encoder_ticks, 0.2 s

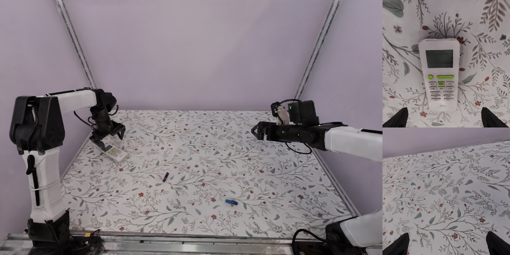R joints 15 79 47 -7 -9 15, 377 -270 165, 72 35 -60, 21 -93 -29, 91. L joints -2 122 98 -67 0 -61, 402 380 69, 0 0 -100, 84 -54 0, 87. Camera -175 -5 653, 76 3 -65, 3 -100 -2
2215,2943,2587,1972,1945,2217,91,2021,3434,3164,1282,2050,1357,87

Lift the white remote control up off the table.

2215,2943,2587,1972,1945,2217,91,2021,3437,3165,1278,2048,1355,86
